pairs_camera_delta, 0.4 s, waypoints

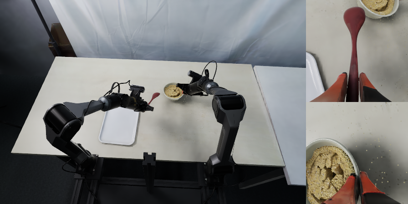R 184 -62 1079, -31 11 94, 91 31 27, 6. L -40 26 948, 45 17 88, 86 21 -47, 13. Camera 931, 1 -53 -85

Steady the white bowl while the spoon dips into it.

R: position x=+0 y=+0 z=+0 rotation rx=+0.0 ry=+0.0 rz=+0.1 grip=-6 | L: position x=-98 y=+56 z=-15 rotation rx=+11.2 ry=-7.2 rz=-21.5 grip=-13
